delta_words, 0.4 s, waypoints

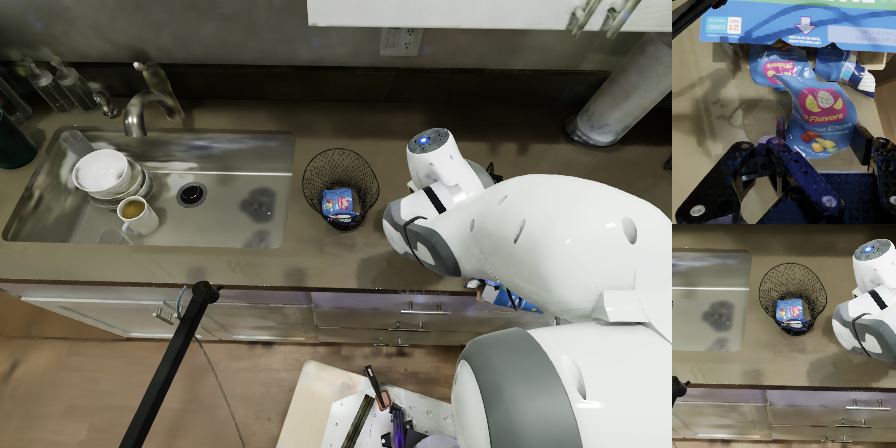R 282 760 341, 39 91 -15, -28 -4 -96, 57. Camera 813, 0 88 47, 100 0 0

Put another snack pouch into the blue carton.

R right 4 up 9 near 8 tipaway 1 cw 3 tipright 1 close 13
